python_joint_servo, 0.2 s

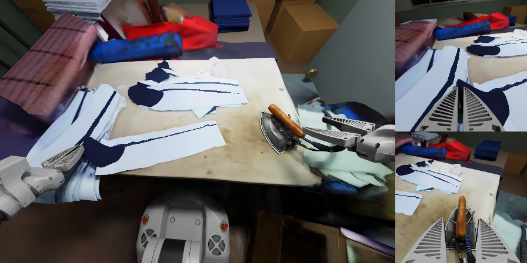R joints -81 -67 38 -100 42 -42 46, 519 -468 172, 65 35 -67, 47 -88 0, 74. L joints 93 10 -26 -149 -14 52 -11, 426 367 95, 83 3 -56, -3 -100 -9, 9. Camera 290 -116 561, 44 7 -90, 6 -100 -4
right.servo_j([-1.410, -1.165, 0.667, -1.748, 0.729, -0.731, 0.804])
right.gripper.move(0.074)
left.servo_j([1.631, 0.177, -0.455, -2.598, -0.246, 0.904, -0.200])
left.gripper.move(0.009)

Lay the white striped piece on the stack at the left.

right.gripper.move(0.075)
left.servo_j([1.559, 0.208, -0.676, -2.557, -0.387, 0.960, -0.378])
left.gripper.move(0.001)
